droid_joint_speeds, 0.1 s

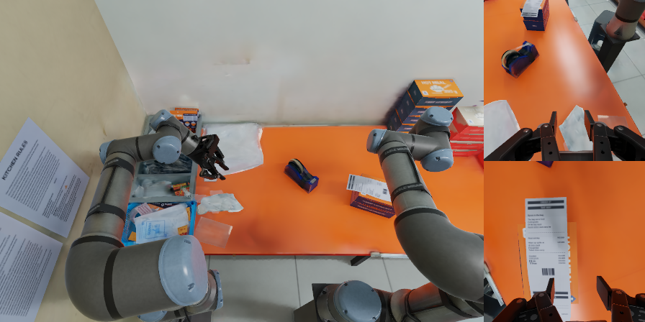R joints -104 -95 -104 -71 90 -82, 460 -553 199, -1 0 -100, 93 -37 -1, 59. L joints -78 -87 -108 -94 57 122, 426 107 253, -16 -59 -79, -97 26 0, 42. Camera -85 11 1090, 56 3 -83, 1 -100 -3

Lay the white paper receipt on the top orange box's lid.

[-0.01, -0.03, 0.24, -0.20, 0.01, -0.01, 0.20, 0.00, 0.00, 0.00, 0.00, 0.00, 0.00, 0.52]
